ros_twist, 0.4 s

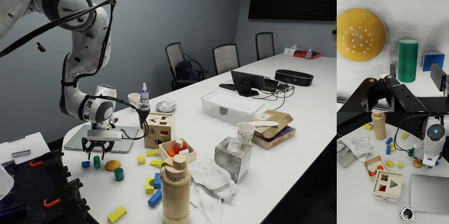R 357 162 36, -27 9 -96, -91 31 28, 55. Camera 126 -650 646, 57 69 -44, 77 -64 -1

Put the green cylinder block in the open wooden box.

twist: {linear: {x: -0.002, y: 0.001, z: -0.006}, angular: {x: 0.00, y: 0.00, z: 0.00}}
gripper: {position: 0.055}
